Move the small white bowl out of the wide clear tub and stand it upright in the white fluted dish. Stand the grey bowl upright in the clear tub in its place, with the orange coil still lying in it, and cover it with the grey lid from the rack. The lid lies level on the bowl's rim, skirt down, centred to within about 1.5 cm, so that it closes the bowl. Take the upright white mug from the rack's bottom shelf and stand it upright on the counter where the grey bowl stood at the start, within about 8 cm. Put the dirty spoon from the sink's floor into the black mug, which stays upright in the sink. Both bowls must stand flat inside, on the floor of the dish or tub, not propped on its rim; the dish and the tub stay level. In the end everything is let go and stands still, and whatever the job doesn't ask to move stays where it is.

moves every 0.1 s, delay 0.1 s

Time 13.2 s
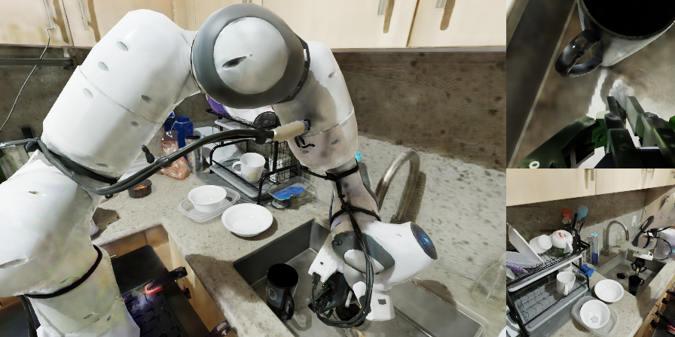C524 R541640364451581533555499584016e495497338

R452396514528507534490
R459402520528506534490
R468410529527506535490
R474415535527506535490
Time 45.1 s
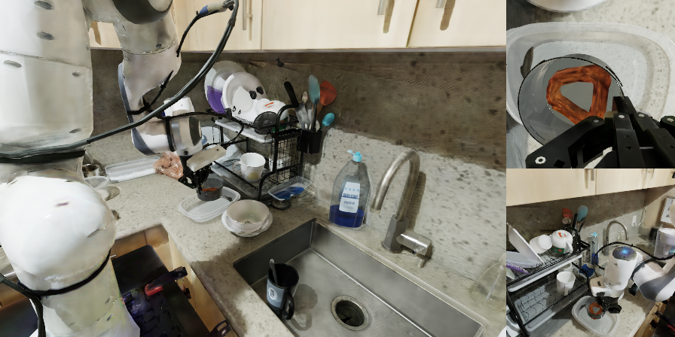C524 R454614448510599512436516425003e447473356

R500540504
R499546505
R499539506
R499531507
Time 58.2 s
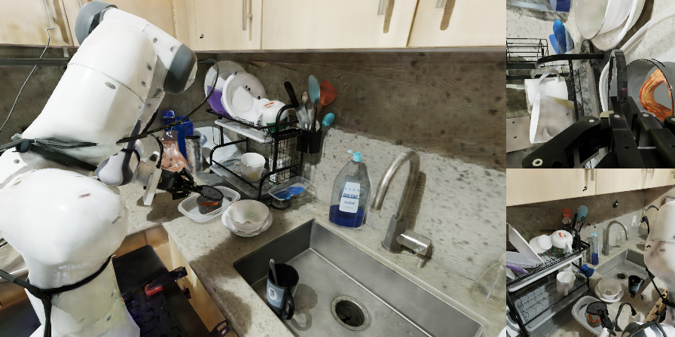C524 R455613454591538519463592489010e447495385

R499509506504499500490
R499508506504499500490
R499508506504499500490
R499508504
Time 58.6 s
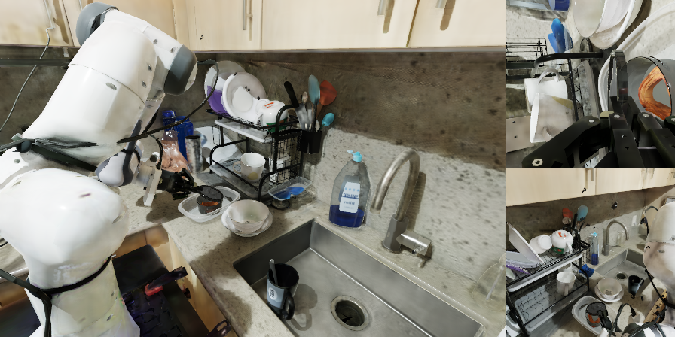C524 R454614455590538520463593490010e447496386

R500506503
R500503502
hold
hold
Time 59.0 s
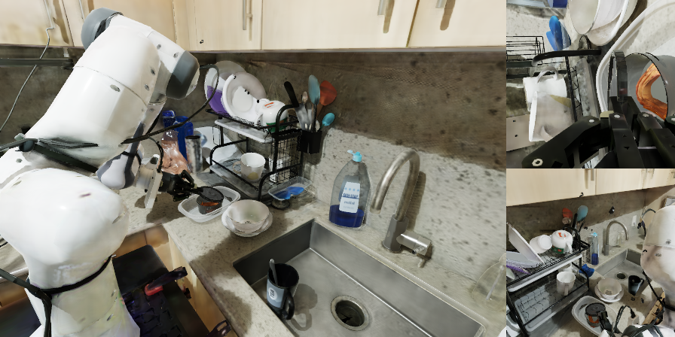C524 R455616455591537521464593492010e447498387

hold
R499499499499500500514
R500499499499500500511
R500499499499500500511
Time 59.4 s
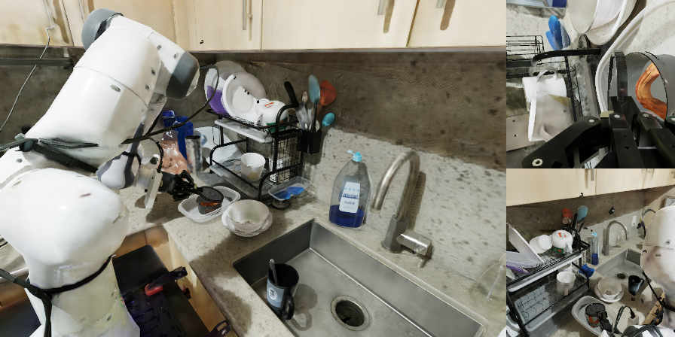C524 R454616455590537521464593492019e447498387

hold
hold
hold
hold
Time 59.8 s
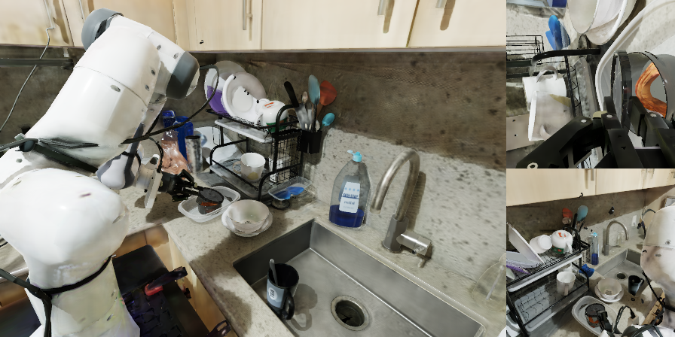C524 R454616455590537521464593492021e447498387

hold
R494497498
R488494497
R483492495
R479489493
R483485494503503502500
R488481496507505504500
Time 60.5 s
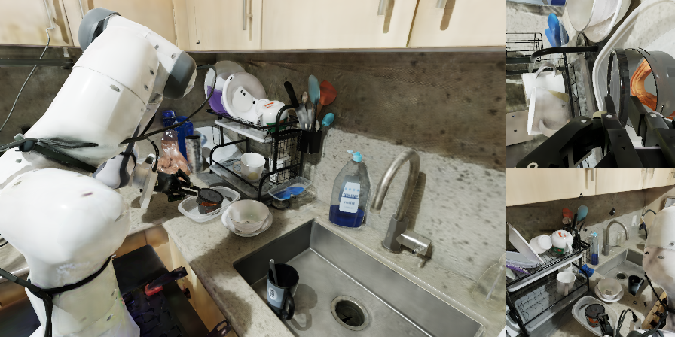C524 R449615455590538522463593491021e446497387

R507476502518510510500
R523474506527515515500
R540472510536520522500
R550470511541522526500
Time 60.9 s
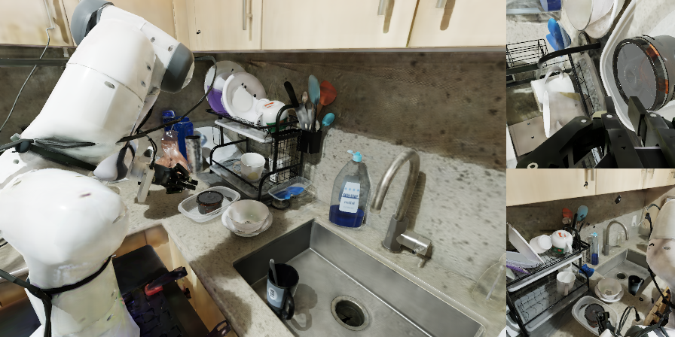C524 R452608459588543520454587516021e447492382

R554468511545523528505
R553467509546523528505
R550467507547524528505
R548467506547524528500
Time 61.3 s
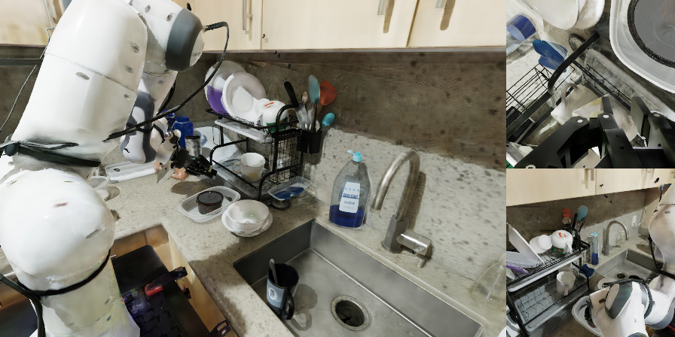C524 R472598467577559524443547568026e454481367

R546468506547524527500
R546468507546524527500
R541471507542521524500
R538475506538518521500
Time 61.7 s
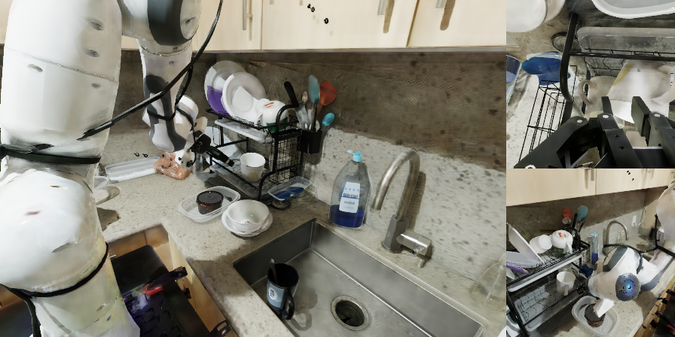C524 R485589472568565534455501589027e455476358

R529482504531515517500
R522486503525512514500
R511492501516507509500
R504495500510503506500
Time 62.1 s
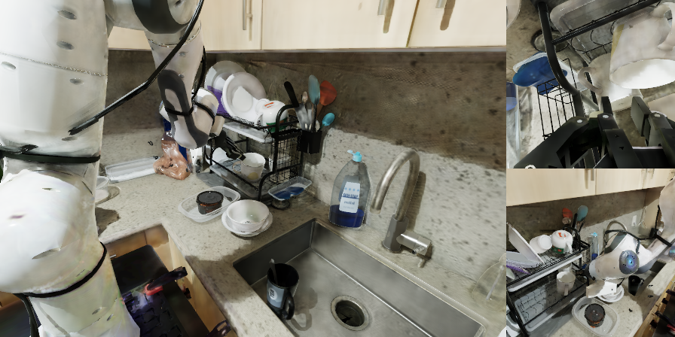C524 R494585474564564542470472591027e455474353

R500498499506501503500
R499499498504500502500
R499499498503499502500
R499499497
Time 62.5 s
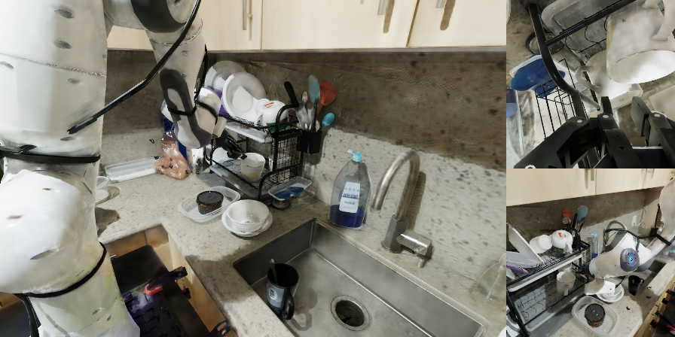C524 R493584474563564543472468590027e455474353

R500499496
R501500495
R500501496
R499501497
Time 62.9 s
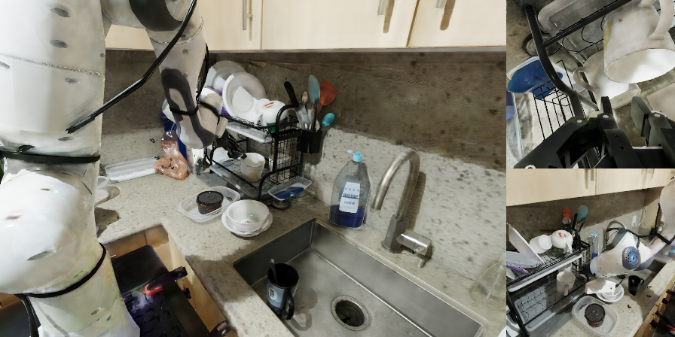C524 R494584474562564545471466589027e455473352

hold
hold
hold
hold
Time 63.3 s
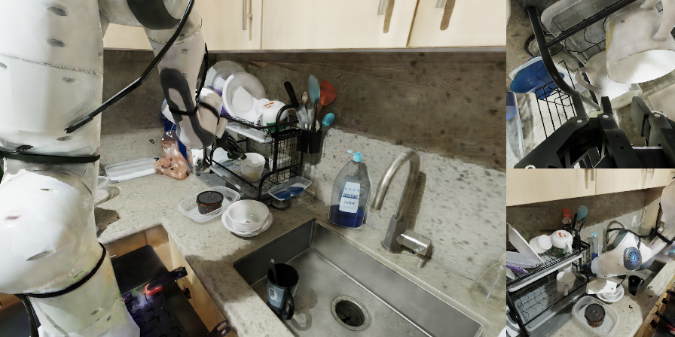C524 R494584473562564545471466589027e455473352

hold
R507508506
R515516511
R526529519
R536540527
R536546531
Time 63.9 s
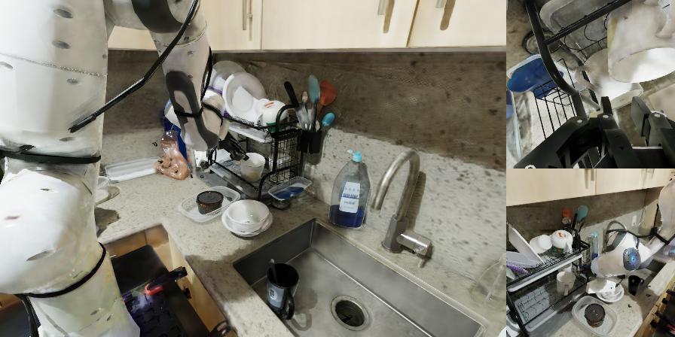C524 R498587475562563546470466589027e459476354

R532549533500502501500
R522543530
R514536526
R510528523
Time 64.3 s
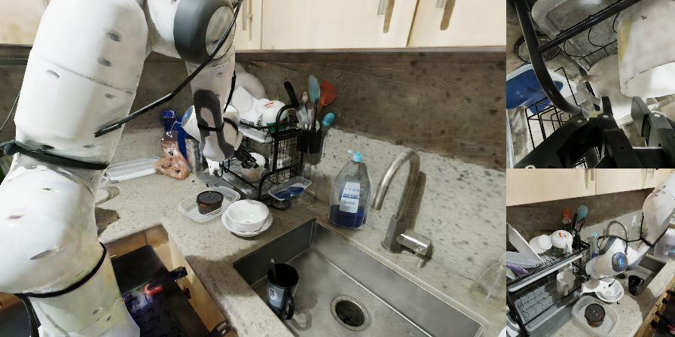C524 R506598480561564546470465589027e469483360

R509524520
R508518516
R506514512
R505511509
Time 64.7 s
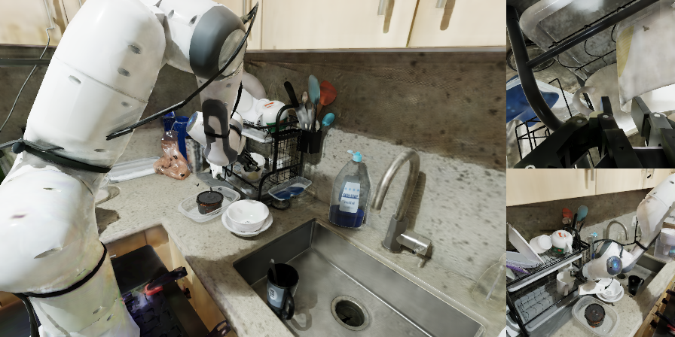C524 R507601483561565546471464589027e473487362

R504509508
R504509507499502498500
R504509507499502498500
R503509506
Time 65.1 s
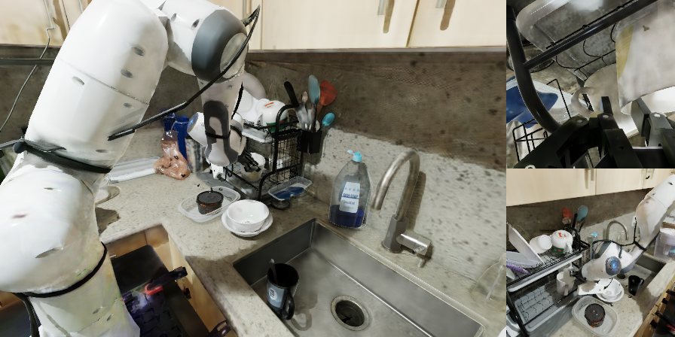C524 R508602484562564546471465589027e473489364

R502507505
R502504502
hold
hold
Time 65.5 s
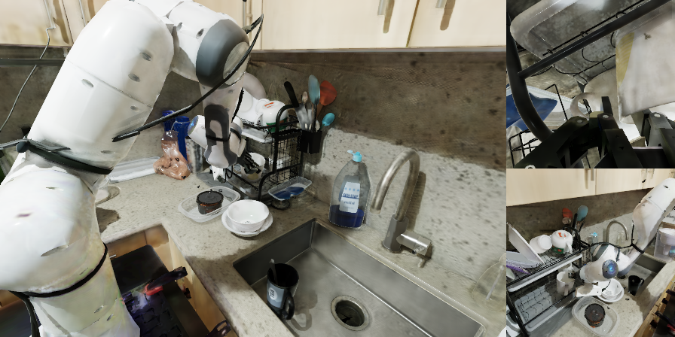C524 R509604486563564545472465589027e474490365

R500498499
R499498499
R499498499
R499498499
R499498499
R499498499
R499498499
R499498499
R499498499499499500473
R499498499500500500473
